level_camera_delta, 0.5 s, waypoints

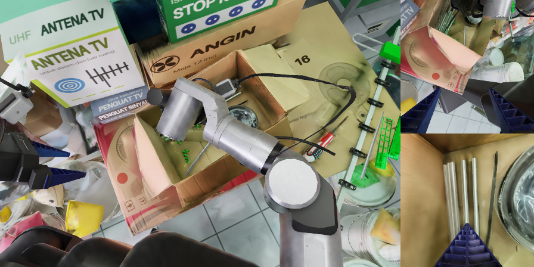R 23 749 316, 27 86 43, 49 26 -83, 0. L -252 501 87, 63 77 9, 68 -49 -55, 84. Camera 764, 0 96 28, 100 0 0

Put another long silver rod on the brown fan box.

R500504500499500500514 L500500500500500500501
